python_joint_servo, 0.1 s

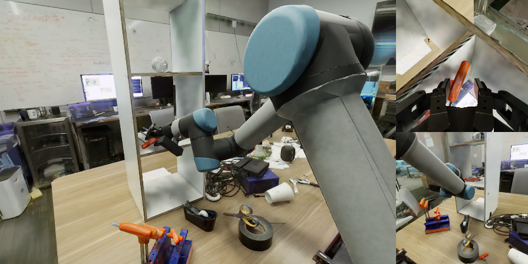R joints -188 -55 99 -196 -66 -142, 795 130 352, 86 29 -42, 10 71 70, 38. Camera 90 410 613, 78 -56 -30, -59 -81 -1
arm.servo_j([-3.273, -0.967, 1.728, -3.427, -1.158, -2.475])
arm.gripper.move(0.038)

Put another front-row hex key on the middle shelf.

arm.servo_j([-3.287, -1.008, 1.779, -3.442, -1.146, -2.482])
arm.gripper.move(0.039)
